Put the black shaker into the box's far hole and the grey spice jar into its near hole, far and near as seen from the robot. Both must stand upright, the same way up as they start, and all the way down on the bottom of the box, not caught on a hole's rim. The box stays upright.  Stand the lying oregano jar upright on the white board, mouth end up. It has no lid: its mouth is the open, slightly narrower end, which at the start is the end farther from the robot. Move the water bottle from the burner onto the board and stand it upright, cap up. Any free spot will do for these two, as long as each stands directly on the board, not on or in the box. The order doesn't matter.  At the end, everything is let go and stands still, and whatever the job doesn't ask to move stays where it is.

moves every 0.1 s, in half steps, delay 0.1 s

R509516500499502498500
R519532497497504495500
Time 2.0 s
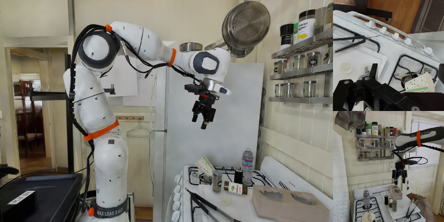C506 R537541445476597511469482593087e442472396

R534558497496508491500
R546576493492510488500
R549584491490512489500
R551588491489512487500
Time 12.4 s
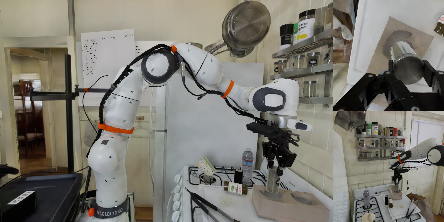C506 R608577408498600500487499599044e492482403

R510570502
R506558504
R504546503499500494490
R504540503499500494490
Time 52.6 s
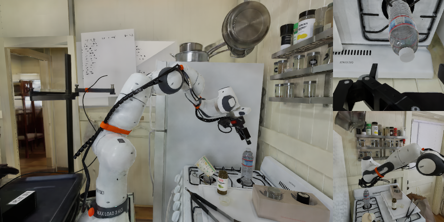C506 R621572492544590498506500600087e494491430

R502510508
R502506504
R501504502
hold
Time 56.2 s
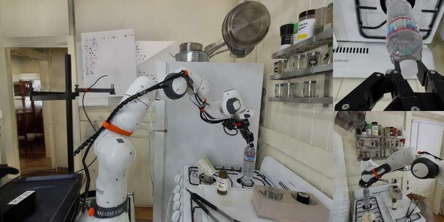C506 R628574492543590499505499600028e499495431

R482450418
R475468417
R470474417
R473476409
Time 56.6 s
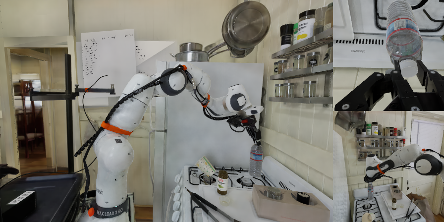C506 R631569479542591497506500600028e498492426

R475472426
R475470421
R474470419
R476470409
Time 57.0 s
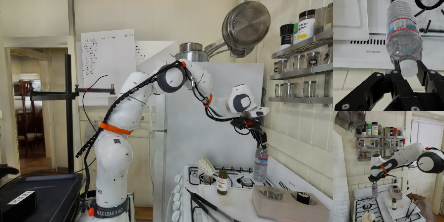C506 R631570467541591497506501600028e497489422

R476470427
R476470425
R476470423
R477472416
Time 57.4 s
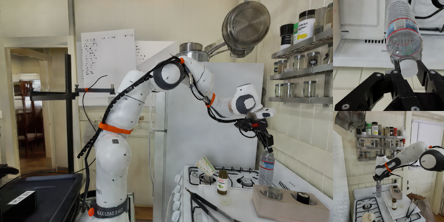C506 R632570455541591496506501600028e495487418

R476470432
R476470434
R476470443
R476470447
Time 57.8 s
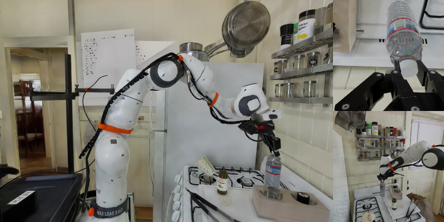C506 R632570444541591496506501600028e494485414

R477470453
R478470460
R478470473
R477470480
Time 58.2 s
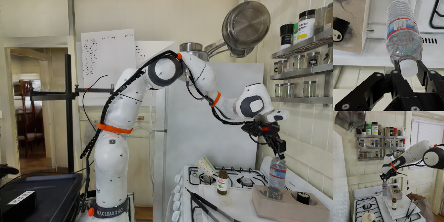C506 R632571436541591496506501600028e493484412

R477470485
R479470484
R479470484
R480470481
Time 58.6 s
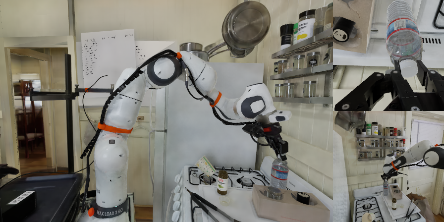C506 R632571433541591497506501600028e493484411

R480470481
R479470488
R479470493
R478470500
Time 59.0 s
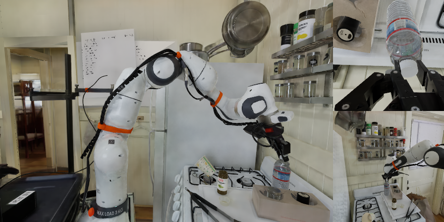C506 R633571431541591497506501600028e493483411

R479470502
R479470502
R479470502
R479472502
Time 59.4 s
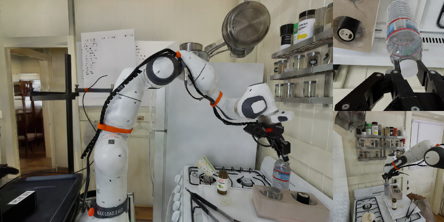C506 R632570430541591497506501600028e492483410

R483478502
R488490503
R494500505
R500506504
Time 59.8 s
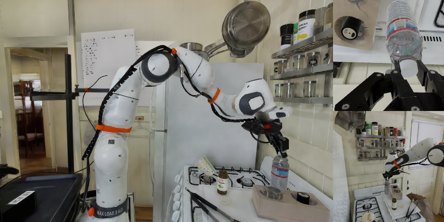C506 R630566430542591498505500600028e489481409

R503506505
R506504504
R507502501
R507502501
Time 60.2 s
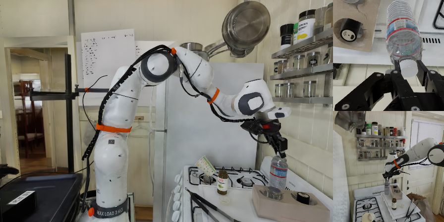C506 R629567431542591498505500600028e488481409

R506502499
R506502499
R506502499
R506500499
R506500499
R506498499
R504498498
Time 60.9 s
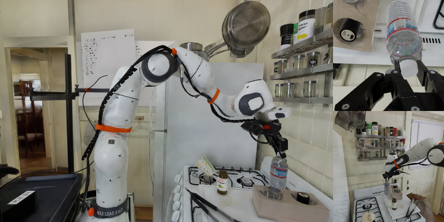C506 R629567431542591498504500600028e489481409

hold
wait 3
R499510498
R499520498
R499526498
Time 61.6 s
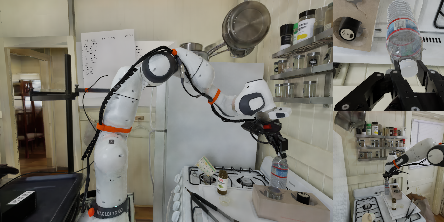C506 R630567431542591498505500600028e489481410

R499528498
R500520500
R500512500
R502504499502502495514
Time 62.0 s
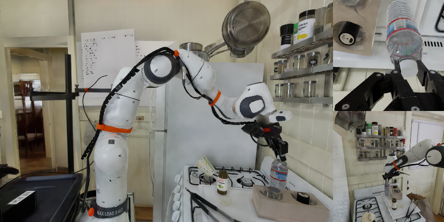C506 R630571431540592497505501600028e491482410

R502502499502502495509
R500502500502500495509
R500504500
R496508500
